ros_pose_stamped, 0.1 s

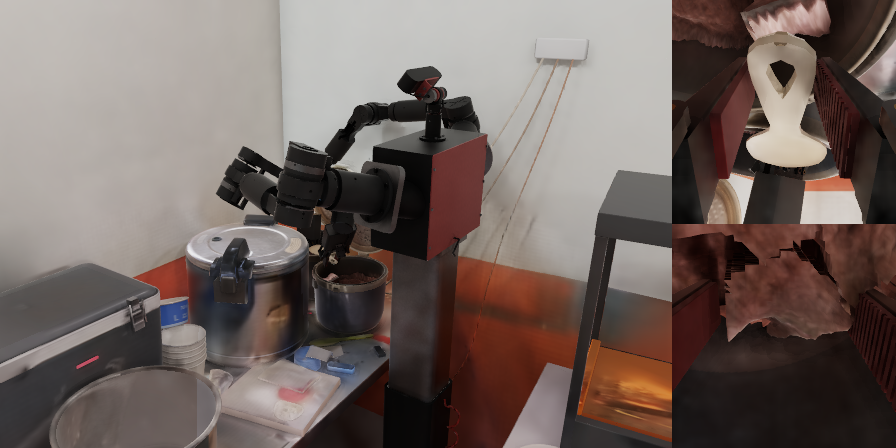R 540 -238 100, -11 20 -97, -99 8 13, 64. L 343 -117 232, 48 -40 -78, 55 83 -9, 32. Camera -763 1386 1045, 55 -76 -34, -81 -59 0
right_pose: {position: {x: 0.5401, y: -0.2383, z: 0.0997}, orientation: {x: -0.668, y: 0.736, z: 0.110, w: 0.026}}
right_gripper: {position: 0.0636}
left_pose: {position: {x: 0.3426, y: -0.1170, z: 0.2316}, orientation: {x: 0.260, y: 0.907, z: -0.137, w: 0.302}}
left_gripper: {position: 0.0324}

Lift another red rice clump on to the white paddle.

right_pose: {position: {x: 0.5394, y: -0.2393, z: 0.0985}, orientation: {x: -0.665, y: 0.739, z: 0.105, w: 0.027}}
right_gripper: {position: 0.0653}
left_pose: {position: {x: 0.3399, y: -0.1196, z: 0.2325}, orientation: {x: 0.262, y: 0.906, z: -0.138, w: 0.302}}
left_gripper: {position: 0.0000}
